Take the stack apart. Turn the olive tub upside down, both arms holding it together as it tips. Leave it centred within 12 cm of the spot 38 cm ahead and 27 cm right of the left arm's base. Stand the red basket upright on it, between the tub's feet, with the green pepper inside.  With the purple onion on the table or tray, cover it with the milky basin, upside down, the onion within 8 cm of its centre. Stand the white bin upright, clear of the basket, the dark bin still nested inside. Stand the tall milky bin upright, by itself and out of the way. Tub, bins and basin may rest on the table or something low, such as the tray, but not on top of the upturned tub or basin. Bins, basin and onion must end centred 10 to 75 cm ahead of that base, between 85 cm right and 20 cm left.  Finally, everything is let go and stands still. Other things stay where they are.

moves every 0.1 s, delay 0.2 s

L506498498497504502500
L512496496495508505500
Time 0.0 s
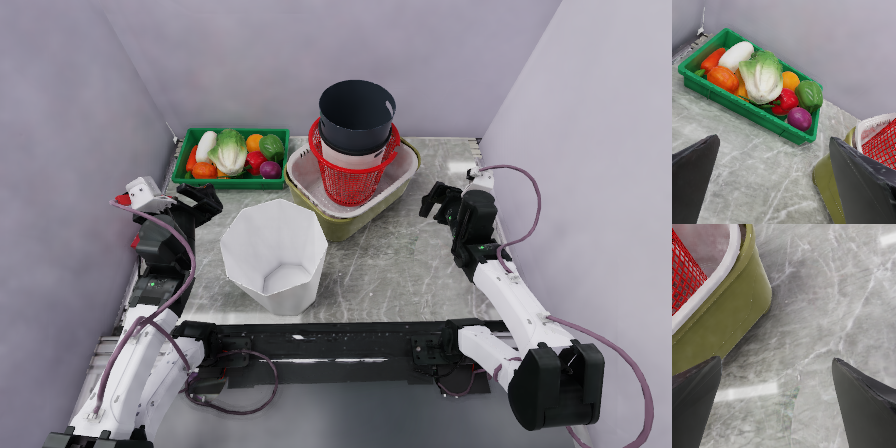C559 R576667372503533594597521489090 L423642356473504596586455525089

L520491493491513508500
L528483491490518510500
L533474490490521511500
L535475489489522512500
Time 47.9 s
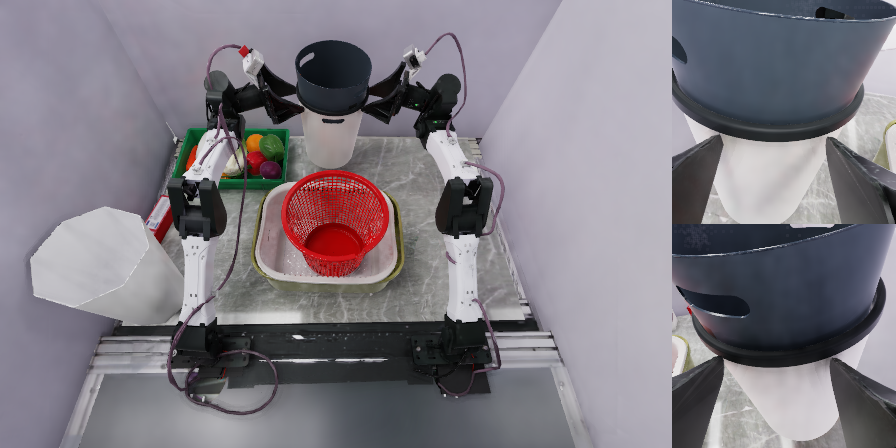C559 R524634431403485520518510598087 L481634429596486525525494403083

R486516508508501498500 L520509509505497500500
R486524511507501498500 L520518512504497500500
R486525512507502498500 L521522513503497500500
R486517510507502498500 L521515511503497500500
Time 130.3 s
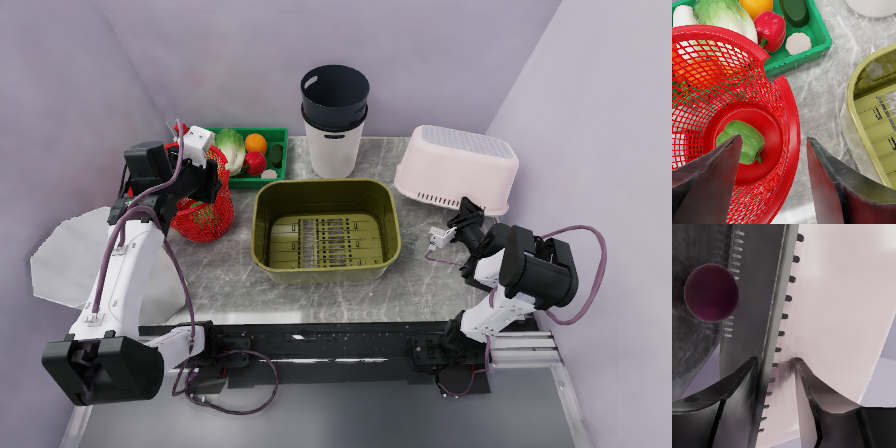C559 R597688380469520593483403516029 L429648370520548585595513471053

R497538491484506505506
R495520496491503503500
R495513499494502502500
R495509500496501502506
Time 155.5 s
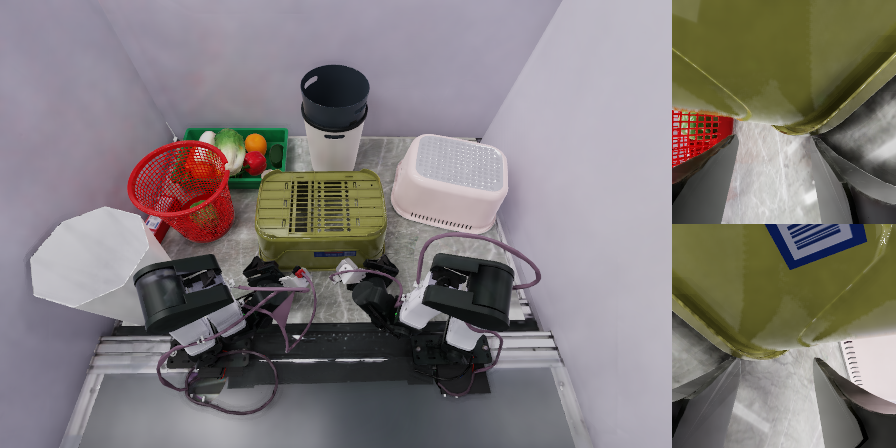C559 R535706343486532594547419535060 L457706340504532595547583470059

R501498500 L500497501
R502499500 L499497501
L499497501
L498498501
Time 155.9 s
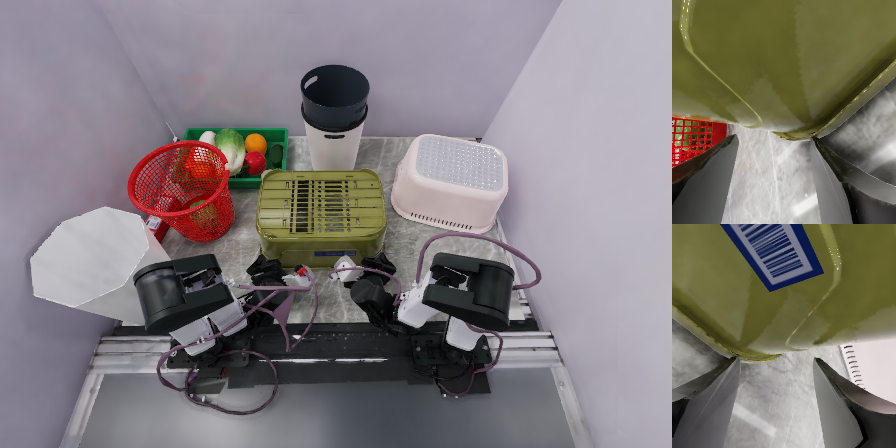C559 R533705344485531594549420534060 L460705341508531595550581469059

L498498500
L498498500
L498499500
hold
L498501500
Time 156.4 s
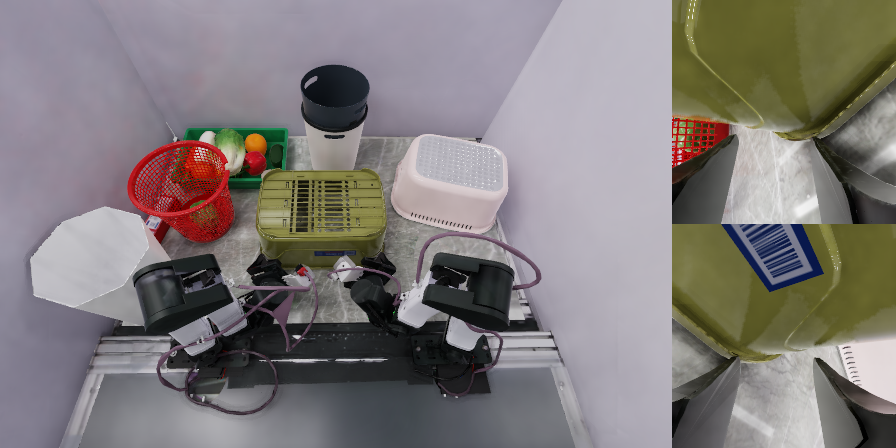C559 R533705344485531594548419534060 L460704341508530595550581470059

L498501499
L498501499
L498501499
L498501500
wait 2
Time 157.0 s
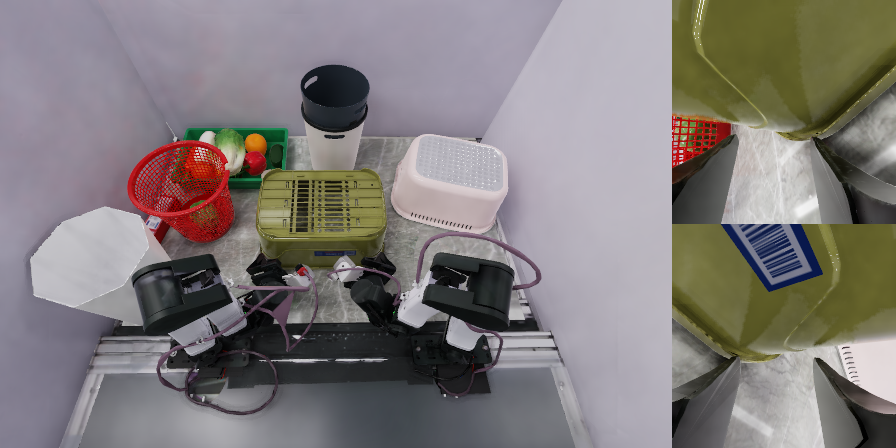C559 R533705344485531594548419534060 L459704341508530595550581470059

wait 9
R500496492 L500498490
R500493483 L500494482
R502488477498501503500 L500480477500500498500
R505488474495502506500 L498470475500499495500
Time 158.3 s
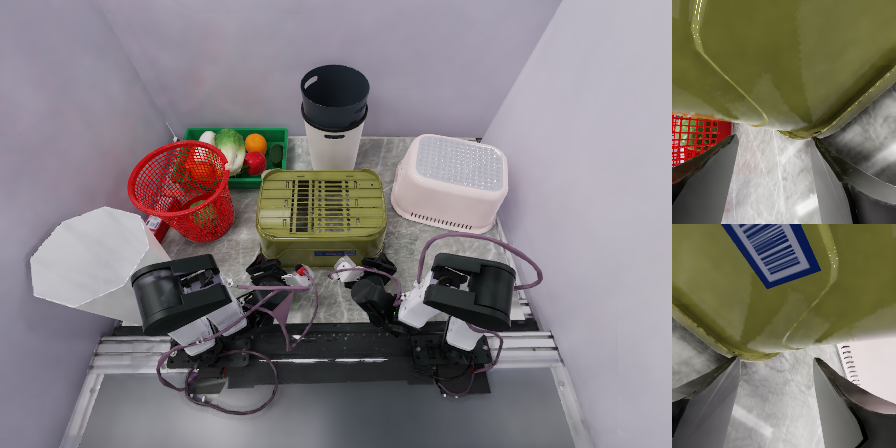C559 R534703343485530594548419534060 L459704340507530595550582471059

R510495482494504503500 L492479482499497498500
R513499489492505504500 L490480489498497500500
R512503494490504504500 L488482494497497503500
R510499496489504507500 L490474496497498501500
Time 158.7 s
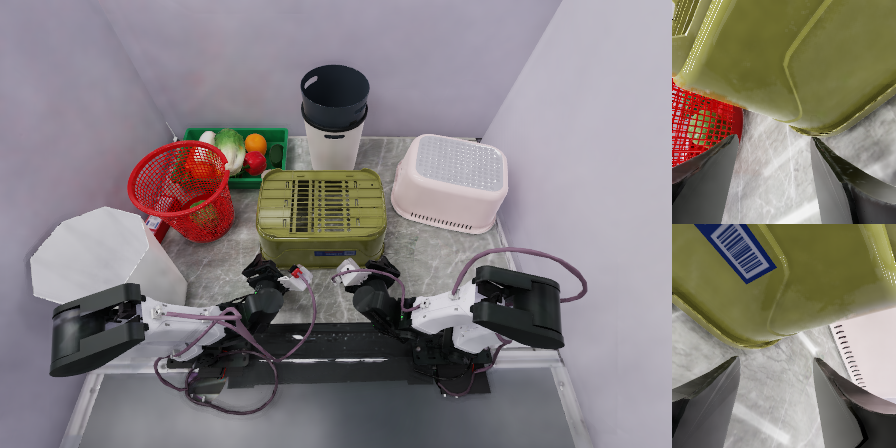C559 R534697338482531593556425535060 L461691336511524596561575475059

R503498497491502507500 L495474497
R501497498490502508500 L496473498499499498500
R499498497488501509500 L494477498498499500500
R500494498487501512500 L494469498499499498500
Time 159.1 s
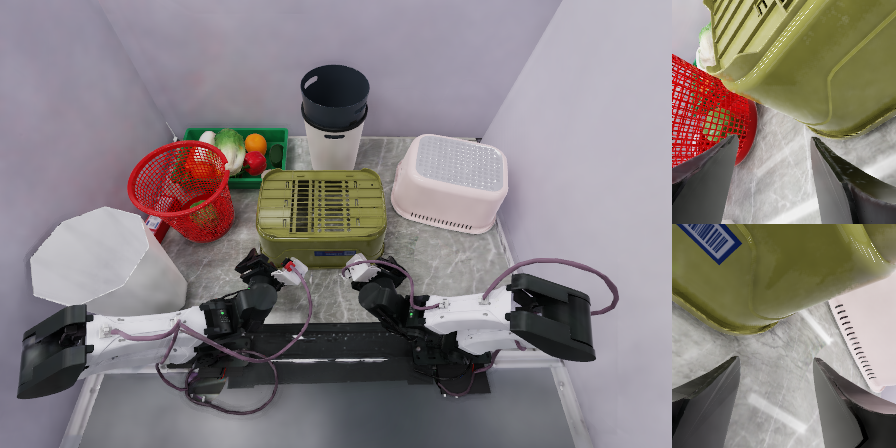C559 R537696337483535592562431538060 L460681335511522597565572476059

R498494498490501510500 L497472499500500496500
R497495497489500510500 L497470501499500494500
R498497496488500509500 L496472502498500495500
R500494496487501512500 L496464504498500493500
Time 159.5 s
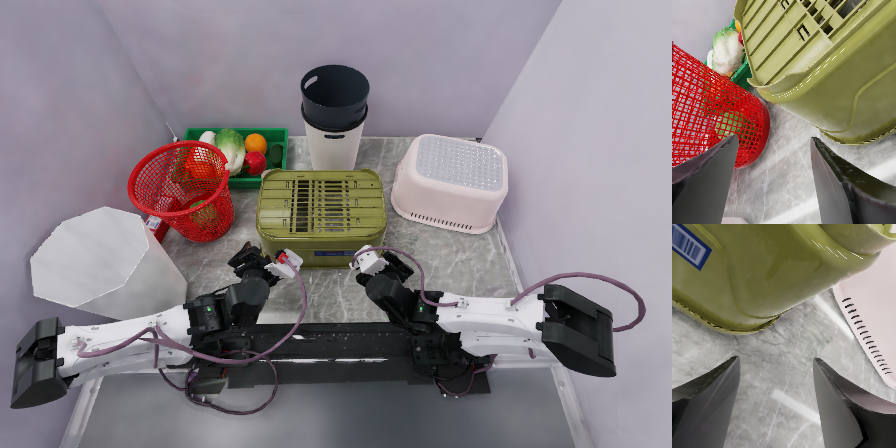C559 R539693338481539590570441540060 L459672335511521597569569478059

R497493497490500511500 L499472502498501493500
R496492496489500511500 L497473506497501492495
R497494496487500511500 L495477510495502491495
R498491496486500513500 L492470514494501489500
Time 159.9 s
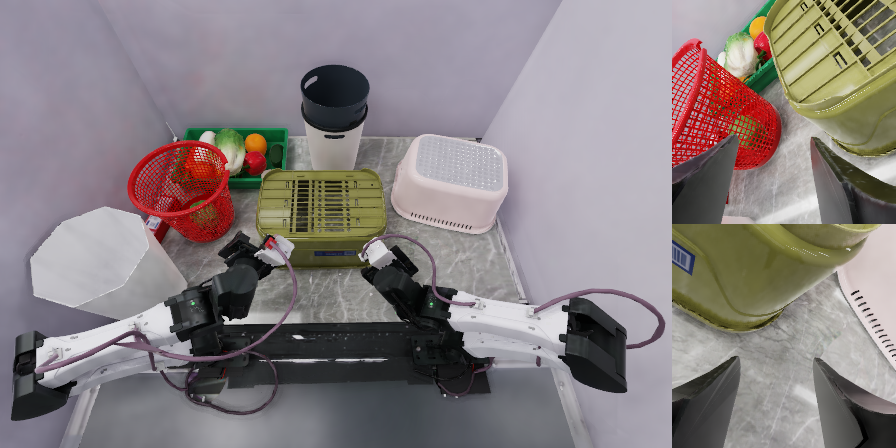C559 R540690337478544587576452543060 L456660337510519598575563480058

R498487496486501516500 L490469520493502485500
R498487495486500516500 L489474523491504484500
R497490494485499515500 L490485525489505485500
R497490493485499515500 L493494527487508485500
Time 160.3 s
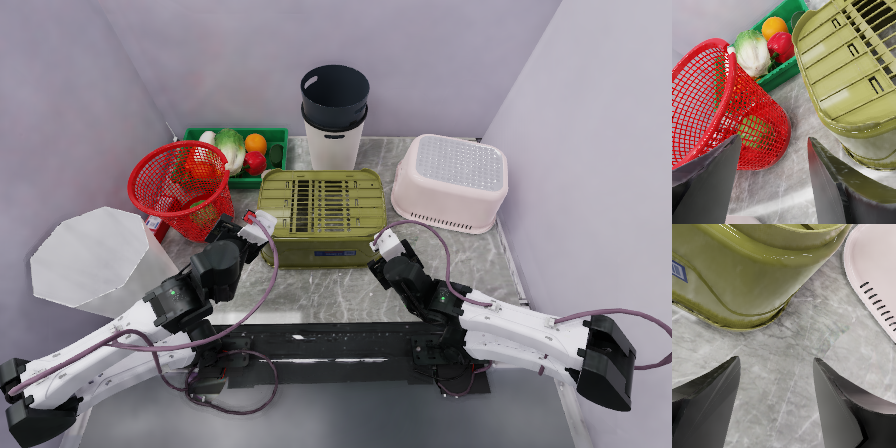C559 R542686338475549584584467544060 L448648344504521598584552485055

R496489493485499515500 L497502530485510485500
R495488493486499515500 L498506531485511485500
R494489493487498514500 L498507531486511485500
R494491493488498512500 L502506528488512485500
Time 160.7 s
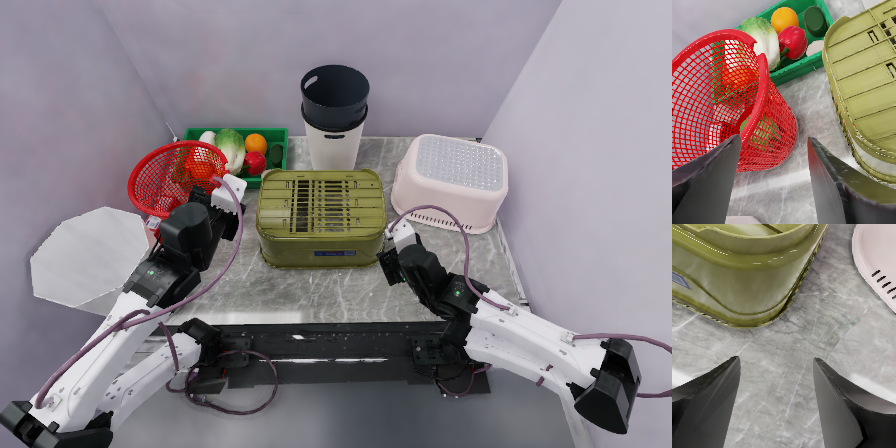C559 R544683338471553579588483544060 L438646353502531595590540485055

R493493493490497511500 L503504525490511486500
R492492494491497509500 L504501521492510487500
R491492495493497508500 L508500515495509490500
R491492496495498506500 L508499512496507491500
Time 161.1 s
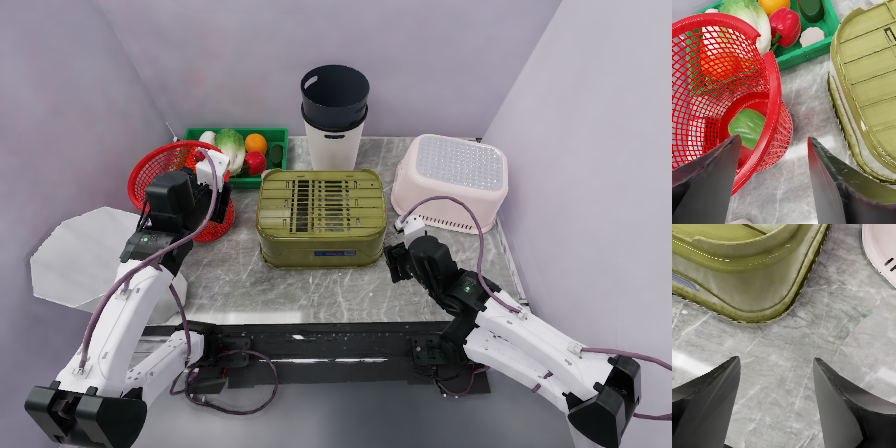C559 R545682337467556576590493544060 L433649361508542591593529479055

R491493497496498505500 L507499511497506493500
R492493498497498504500 L504498511497505493500
R493493498498498503500 L503499511497504494500
R493493499498499503500 L504499510497504494500
